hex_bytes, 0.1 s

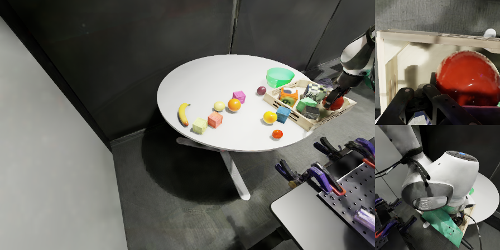R 667 522 584, -1 100 -2, -87 -2 -49, 72. Camera 574, -5 73 69, 100 8 0

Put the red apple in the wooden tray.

7FE800823800800800A44
